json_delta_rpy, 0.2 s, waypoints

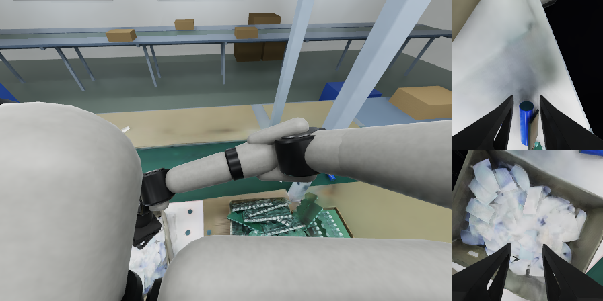R 212 308 97, -30 27 -91, 68 73 0, 41. L 70 484 23, -3 -9 -100, -94 35 -1, 34. Base. Camera 66 62 612, 70 1 -72, 2 -100 0

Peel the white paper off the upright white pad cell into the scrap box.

{"right": {"position": {"x": -2.6, "y": 0.5, "z": 4.6}, "rotation": {"roll": 0.3, "pitch": -0.1, "yaw": 0.5}}, "left": {"position": {"x": -1.4, "y": -0.4, "z": 6.7}, "rotation": {"roll": 0.0, "pitch": 0.1, "yaw": 0.2}, "grip": 0.39}}
